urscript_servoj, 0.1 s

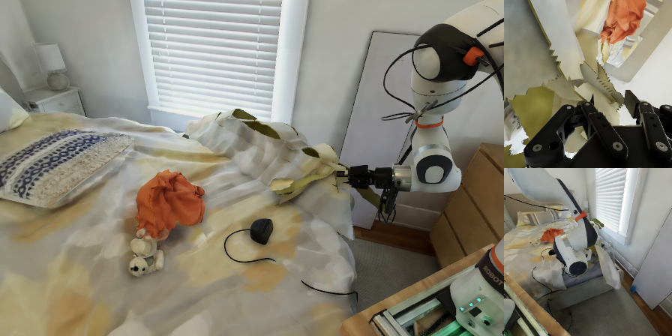R joints 22 42 -41 -144 123 85 -105, 505 19 159, 67 69 -26, -20 51 84, 48. Camera -68 646 712, 75 -35 -56, -40 -91 4
servoj([0.3790, 0.7340, -0.7137, -2.5110, 2.1385, 1.4845, -1.8290])
rq_move(116)

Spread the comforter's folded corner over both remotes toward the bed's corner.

servoj([0.3815, 0.7349, -0.7078, -2.5108, 2.1337, 1.4825, -1.8172])
rq_move(87)
